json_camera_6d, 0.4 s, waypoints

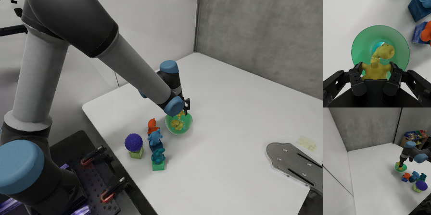R 93 35 864, 22 72 65, -97 12 20, 61. Camera 728, -5 -73 -68
{"arm": {"position": [0.093, 0.035, 0.864], "rotation": [-0.066, 0.679, -0.731, -0.974, 0.116, 0.196], "gripper": 0.061}}

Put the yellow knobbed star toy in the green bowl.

{"arm": {"position": [0.098, 0.041, 0.869], "rotation": [-0.068, 0.682, -0.728, -0.973, 0.116, 0.199], "gripper": 0.021}}
